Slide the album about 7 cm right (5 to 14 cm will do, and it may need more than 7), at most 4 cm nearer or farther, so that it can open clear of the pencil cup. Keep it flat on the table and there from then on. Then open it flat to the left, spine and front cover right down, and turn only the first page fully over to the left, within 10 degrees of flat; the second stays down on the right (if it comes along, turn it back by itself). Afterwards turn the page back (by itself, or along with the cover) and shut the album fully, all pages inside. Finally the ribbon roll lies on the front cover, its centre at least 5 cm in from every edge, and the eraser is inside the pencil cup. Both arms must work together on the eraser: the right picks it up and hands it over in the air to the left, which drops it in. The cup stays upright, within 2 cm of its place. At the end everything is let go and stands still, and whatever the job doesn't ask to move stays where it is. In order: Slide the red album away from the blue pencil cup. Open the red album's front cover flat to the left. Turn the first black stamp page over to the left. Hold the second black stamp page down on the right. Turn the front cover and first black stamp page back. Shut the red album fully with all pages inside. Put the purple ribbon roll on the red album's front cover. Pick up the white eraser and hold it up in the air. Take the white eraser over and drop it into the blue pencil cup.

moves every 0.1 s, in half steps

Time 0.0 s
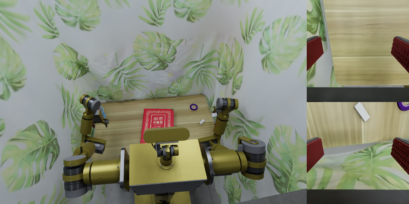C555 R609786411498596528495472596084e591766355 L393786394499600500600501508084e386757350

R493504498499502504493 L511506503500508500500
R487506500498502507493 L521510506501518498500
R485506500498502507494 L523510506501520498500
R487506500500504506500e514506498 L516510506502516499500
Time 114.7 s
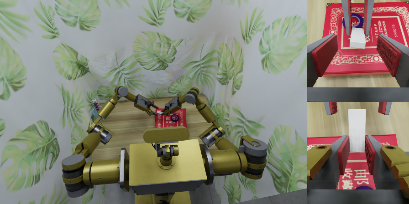C555 R509788425443582505509500600020e599754369 L501784427574567493491500400053e401739367

L502504501
L502504501
L504504499
L504504499
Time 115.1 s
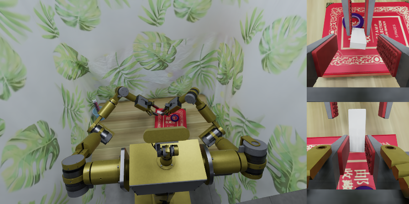C555 R509788425443582505509500600020e599754369 L502785427574567493491500400053e401739367

L504504499e492494502
L504502499e492494502
hold
L498502501500500500495
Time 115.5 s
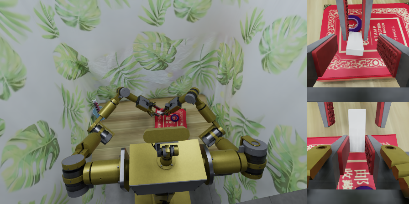C555 R509788425443582505508500600020e599754369 L504785426574567493490500401053e401738368

L498502501500500500495
L498500501500500500489
L500500500500500500489
L500502500500500500489
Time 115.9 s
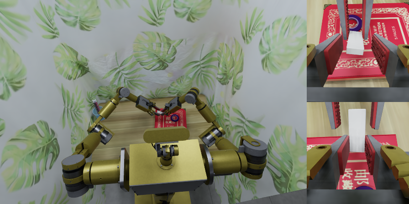C555 R509788425443582505508500600020e599754369 L504785426574567493490500400037e401738368

L500500500500500500489
L500500500500500500489
L500500500500500500489
L500500500500500500489
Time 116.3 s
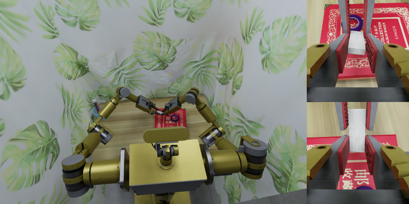C555 R509788425443582505508500600020e599754369 L504785426574567493490500400022e401738368

L500500500500500500489
L500500500500500500489
L500500500500500500495
L500500500500500500495
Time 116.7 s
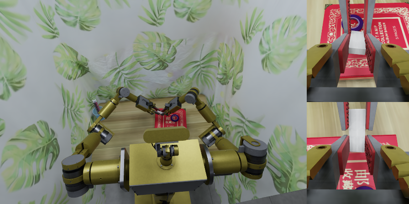C555 R509788425443582505509500600020e599754369 L504785426574567493490501400021e401738368

L500500500500500500495
L500500500500500500505
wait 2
R498500501500502500530
R500500500500502500530
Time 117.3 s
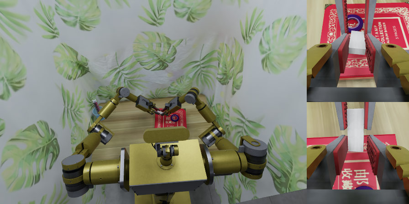C555 R509788426443582505509500600035e599754369 L504785426574567493490500400021e401738368

R500500500500500500523
R500500500500500500506
hold
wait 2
R502498499 L490492501
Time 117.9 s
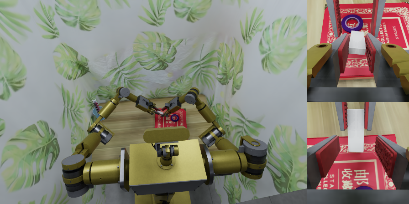C555 R509788425443582506509500600048e599754369 L503785426574567493490500400021e401738368

R504494499 L480486502
R504492501 L478484503
R504494501 L478484503
R504494501 L478484503
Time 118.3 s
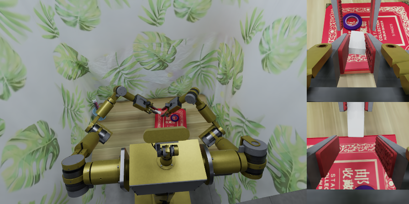C555 R509787425443582505509500600048e599754369 L499782426574567493490500401021e398737368

R504492501 L478484504
R506492498 L478484504
R504494499 L482488503
R504494501 L480494502499498504500
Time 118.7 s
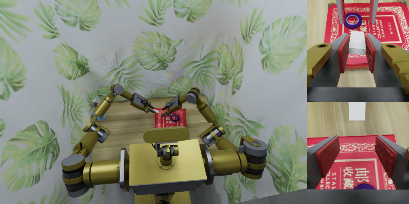C555 R510786425443582505509500600048e599754370 L494779427574567493491500400021e395736368

R506492500 L475498501498498509500
R506492500 L472498504501498510500
R506492500 L472498504501496510500
R506492500 L472498504499496511500
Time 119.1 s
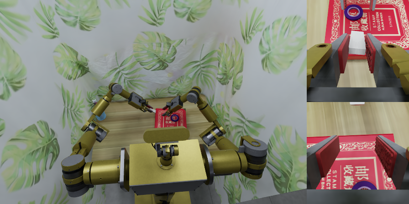C555 R511784425443582505509500600048e600753370 L489779427569573494493499400021e392734369

R506492500 L472498504498498509500
R504494499 L480498504500498506500
R506496498 L480502502500498508500
R506494500 L475502501500498508500
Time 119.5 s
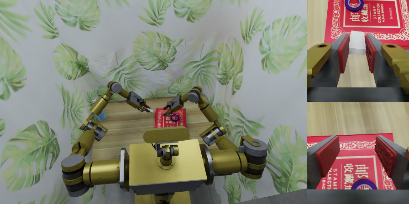C555 R512783425443582505509500600048e601753371 L483779428564577495495498400021e391731369

R507494502 L472500504498496509500
R508494500 L472502504499496511500
R508496500 L474500504501498510500
R508496500 L471500502498498509500
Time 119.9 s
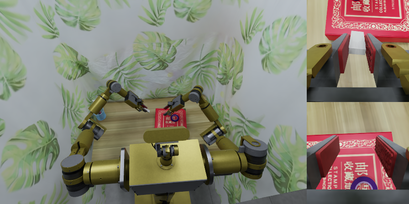C555 R514782425443582505509500600048e601753371 L477779428558581496497497400021e389729370

R508494500 L474502504498496509500
R506494500500500500507 L474502504500496508500e500498500
R509496502500500500507 L472500504501498510500
R509498502500500500505 L474500504499498511500
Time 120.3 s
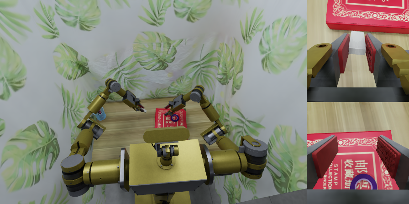C555 R516781425443582505509500600053e602753371 L471779429552585497500496400021e388727370

R508496500e494504495 L474500504498498509500
R508496500e493506496 L472502504500498508500
R508496500 L471502502501496510500
R508498500 L473500502498496509500
